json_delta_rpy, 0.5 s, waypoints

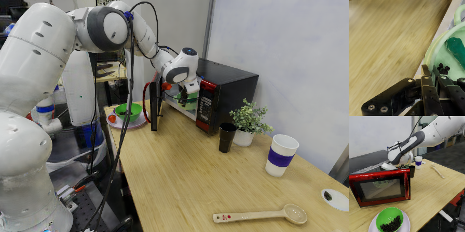R 751 195 113, 23 30 -93, 88 35 33, 7. Camera 56 -472 596, 59 63 -50, 74 -68 1

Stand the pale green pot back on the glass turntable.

{"arm": {"position": {"x": 6.6, "y": 12.0, "z": 0.8}, "rotation": {"roll": 2.0, "pitch": 0.4, "yaw": -1.6}, "grip": 0.00}}
